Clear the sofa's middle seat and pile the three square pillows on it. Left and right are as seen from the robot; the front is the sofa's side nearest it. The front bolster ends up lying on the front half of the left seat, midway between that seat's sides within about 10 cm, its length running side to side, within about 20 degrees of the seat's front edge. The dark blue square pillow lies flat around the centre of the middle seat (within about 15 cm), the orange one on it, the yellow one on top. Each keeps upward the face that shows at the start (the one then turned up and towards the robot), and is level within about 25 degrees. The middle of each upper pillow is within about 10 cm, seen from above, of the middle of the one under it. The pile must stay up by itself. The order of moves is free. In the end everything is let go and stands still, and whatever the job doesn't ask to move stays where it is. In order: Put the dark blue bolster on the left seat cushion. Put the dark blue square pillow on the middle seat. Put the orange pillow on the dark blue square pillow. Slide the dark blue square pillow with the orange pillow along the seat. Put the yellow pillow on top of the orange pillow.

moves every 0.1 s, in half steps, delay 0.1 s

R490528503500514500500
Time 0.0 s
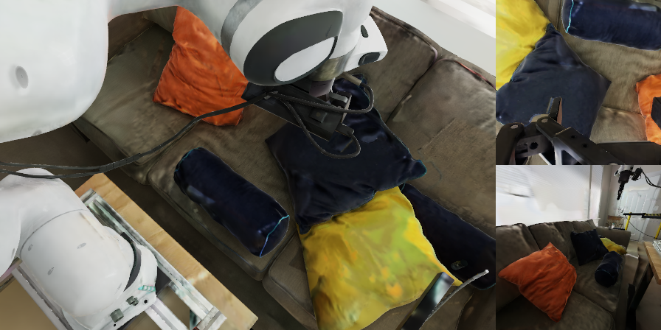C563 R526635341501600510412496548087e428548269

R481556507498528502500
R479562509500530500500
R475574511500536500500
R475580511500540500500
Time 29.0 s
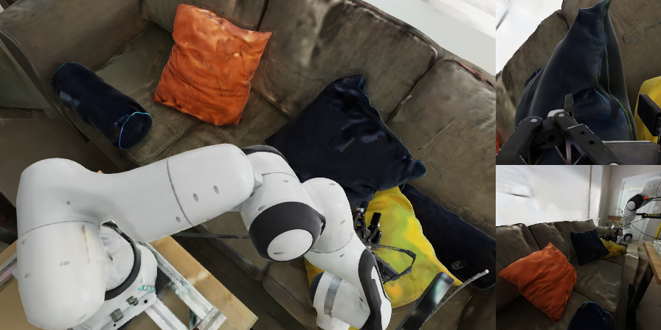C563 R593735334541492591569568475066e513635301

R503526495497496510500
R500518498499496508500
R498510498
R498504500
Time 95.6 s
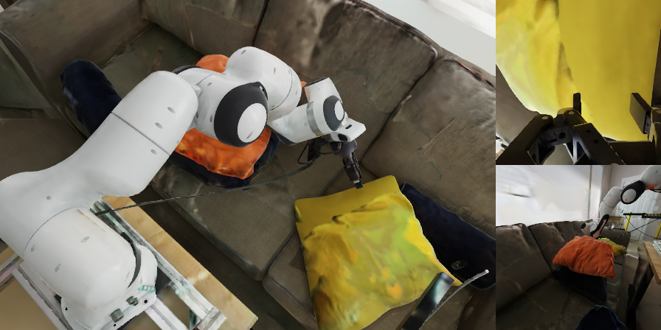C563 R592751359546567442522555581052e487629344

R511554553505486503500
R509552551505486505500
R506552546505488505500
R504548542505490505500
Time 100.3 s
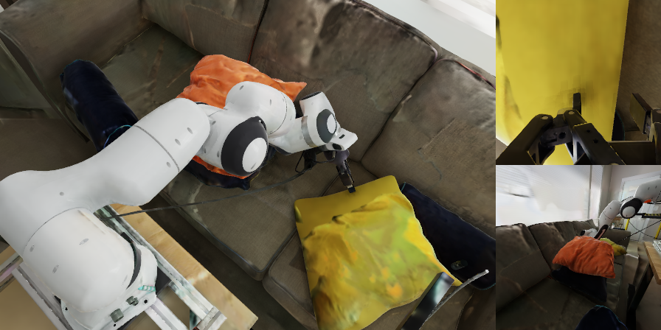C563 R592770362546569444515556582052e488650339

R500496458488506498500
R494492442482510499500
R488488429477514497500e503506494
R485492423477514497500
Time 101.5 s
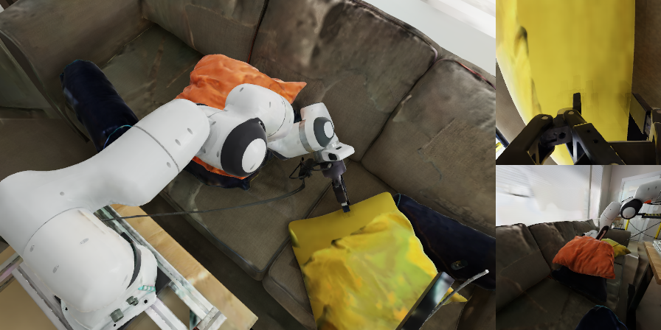C563 R584768341535554423526573563052e488651339

R506506445485504494500e511526478
R507508447487504494500
R507508447487504496500
R507510447487504496500
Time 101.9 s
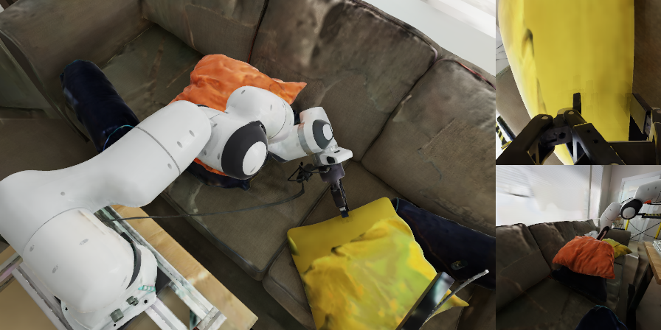C563 R583767338534550420528575559052e488651339

R508510453490504497500
R512514458494502497481
R517514465495502497481
R520514467497500496484
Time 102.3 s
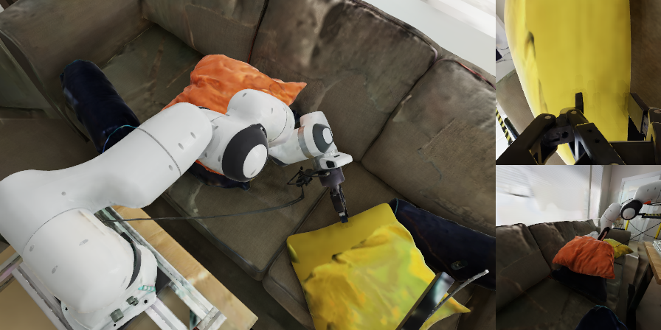C563 R582768333532547418529577556044e488652338

R520514471497500496494
R519512477497498496467
R520512481497498496467
R518510485497498496471
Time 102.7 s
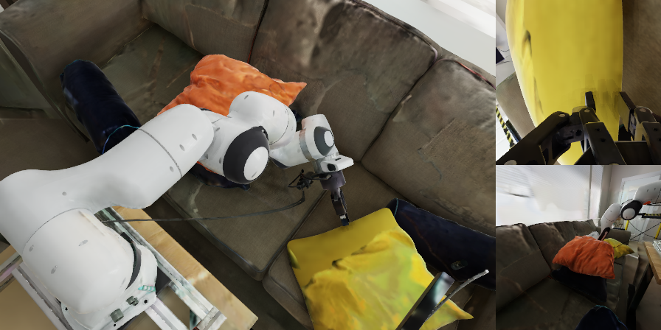C563 R582768331531547418529578556024e489653337

R518510485497498496481
R518510487497498496490
R518510487
R517510492
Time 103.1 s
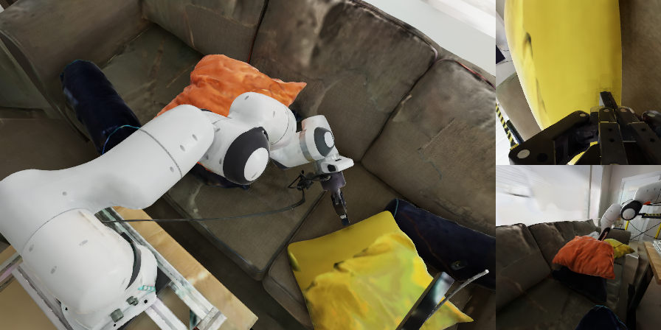C563 R583768330531546417530578555000e489653337

R517508492
R515508492
R515508494
R515506494
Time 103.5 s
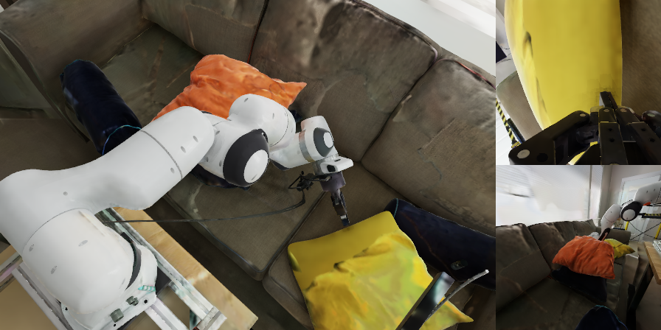C563 R583769330532546417530578554000e489654336

R515506494e512508484
R515506494
R515506492
R515506494
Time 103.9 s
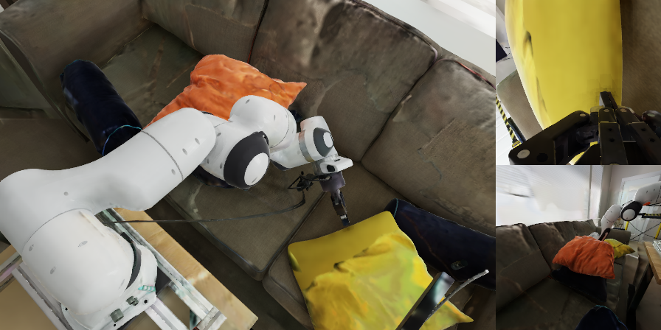C563 R583769330532545417530579554000e489655336

R515506494
R515506494
R515506494
R515506494
R515506494
R516506502502490500525
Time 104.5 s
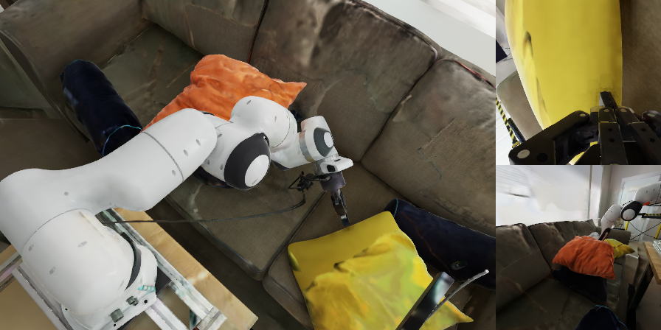C563 R583769330532545417530579554000e489655336

R517508510500484500525
R519510518500478502521
R516512514502482502512
R509510519503482504528
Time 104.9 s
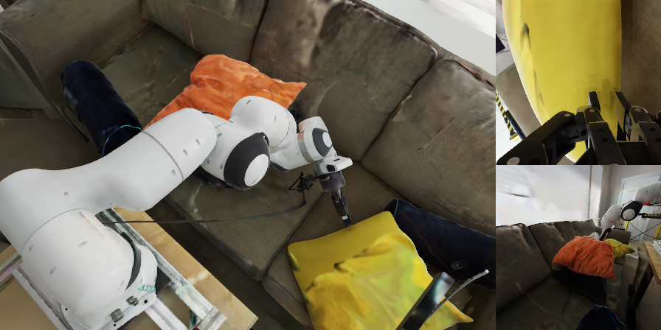C563 R584769331536544418527579554023e489654336

R508506525501480504525
R506502531501478504522
R505500534501476504513
R504496528501482504500
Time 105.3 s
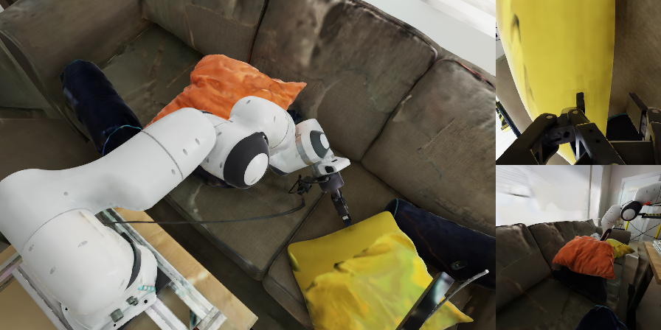C563 R585771332542544420523580556048e489654336

R503494520501488504500e501474510
R502492516502492502500
R502494514503494504500
R498498512505496503500
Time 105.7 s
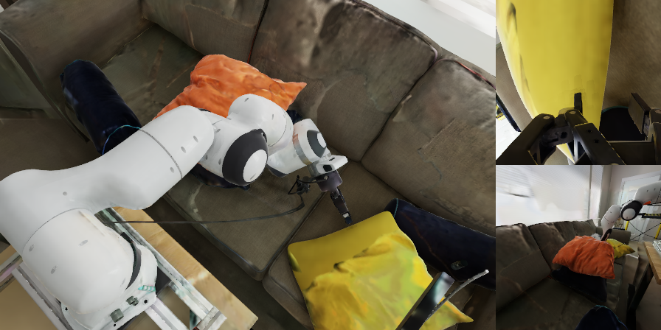C563 R586770334546542422520581555050e488654337

R495498511505498503500
R495500511505498503500
R497500506
hold
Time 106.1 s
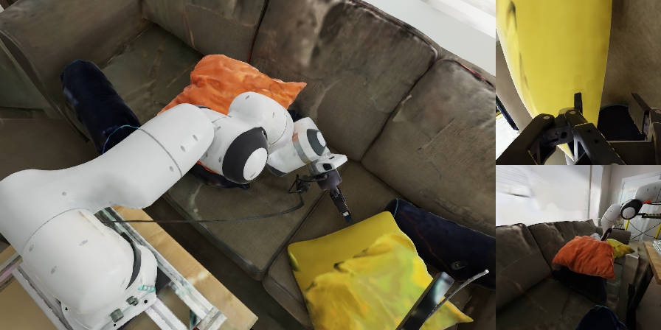C563 R586770335547543423518581556050e488652338

hold
hold
hold
hold
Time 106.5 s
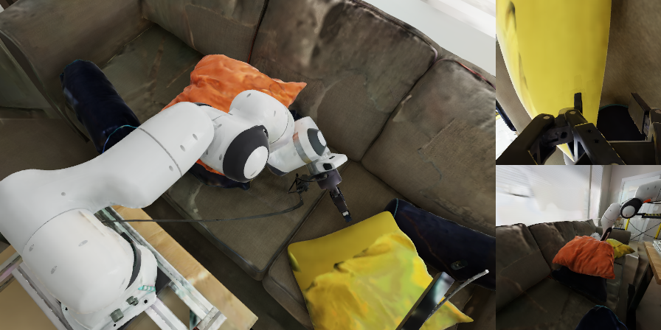C563 R586770335546545423517580557050e489651338

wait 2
R510508484498500498500
R518514469494502499500
R518516469494502499500
R523518462494502497500
R524516466492500497500
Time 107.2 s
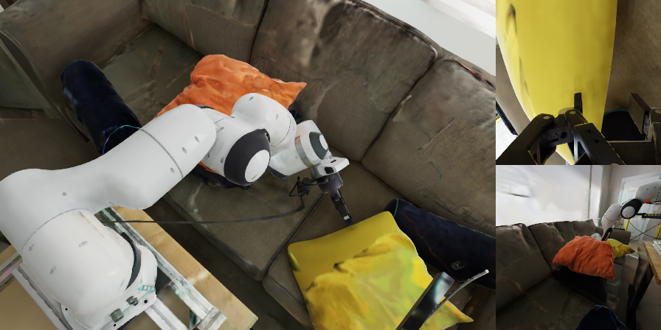C563 R586771332545544422518580556050e490652337

R522512473492498497500
R523508475492498497500
R521504479492498497500
R520500481492498497500
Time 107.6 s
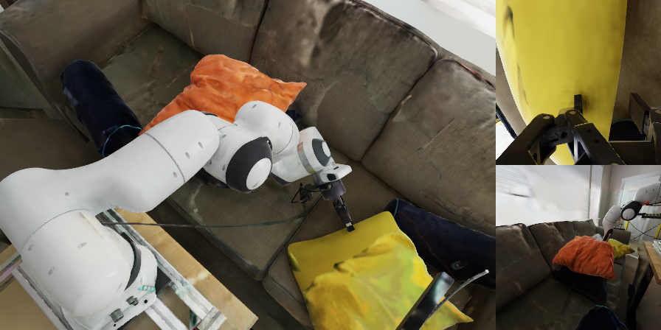C563 R588773327544543421519581555050e491654334

R516498488492498497500
R513494490492498497492
R511490490490498497492e502518488
R510486486488500498486e502518488
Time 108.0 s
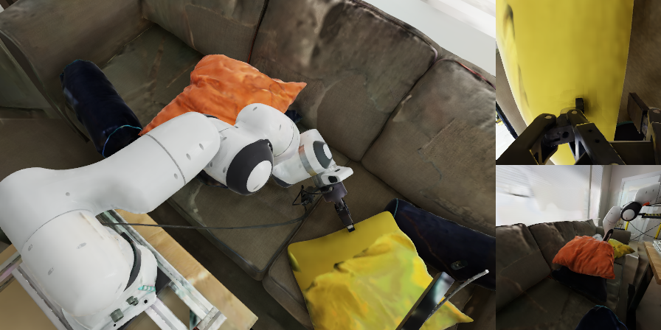C563 R589773325544542421520582554045e491655334

R510486486490500497492
R510488486492502497461
R511492488494502497465
R511492488494502497466
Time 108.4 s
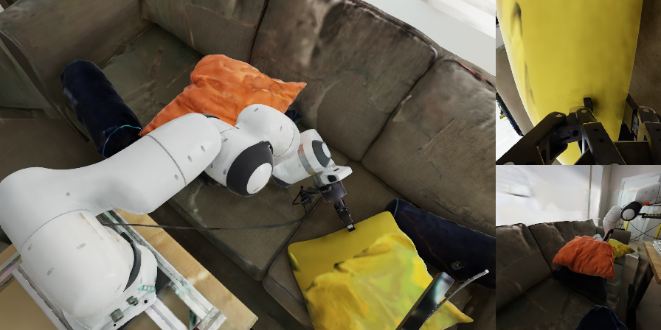C563 R589772325545540420520583552033e491655333

R511492488494502497468
R511492488494502497468
R511492488494502497469
R511494488494500499490
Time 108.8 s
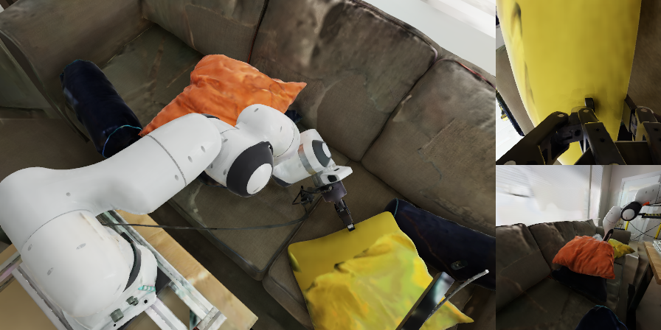C563 R589771324545539420520583552030e491656333

R507498493
hold
hold
R499498504
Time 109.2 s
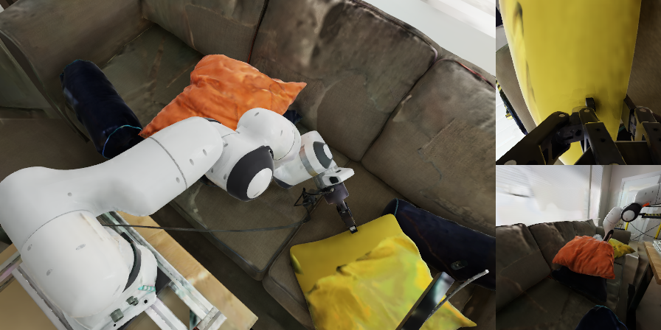C563 R590771323545537419522584550029e491657332

R499498504
R499498504
R497500505
R497500505
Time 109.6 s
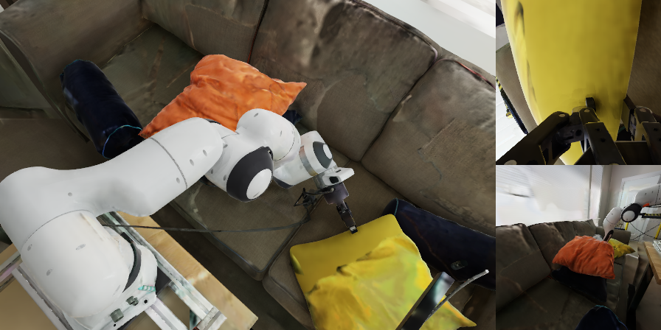C563 R590771323545537418521584549029e491658332

R499500504
R499500504
R499500506
R499500506
R499500504
R499500504
R499500504
R499500504
R499500504
R499500504
R499502504
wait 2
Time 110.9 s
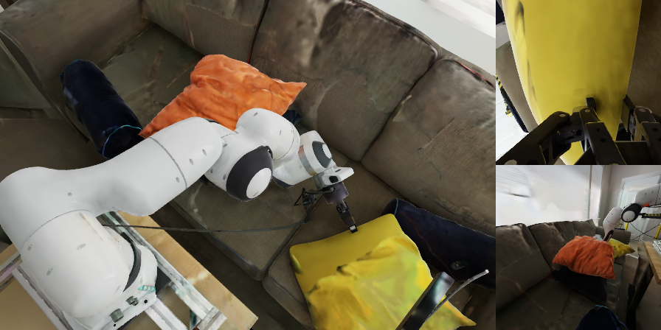C563 R590771323545536418520585549028e491657332

hold
R498480500
R500460500
R501434496499502506490
R503412490493504511490
R503390477487506522490
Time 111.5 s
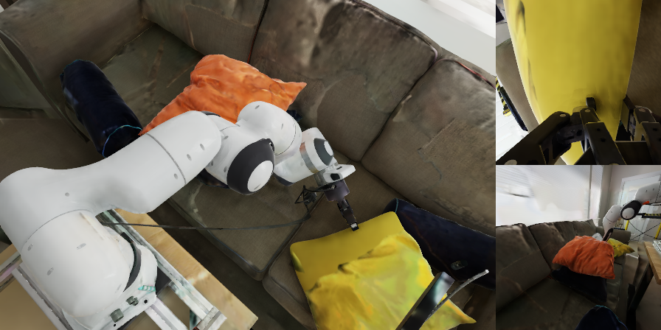C563 R591767324545538419519585550028e492652334

R500378470482506531490
R497370464478508533474
R494366458477510536475
R486364458475512536476
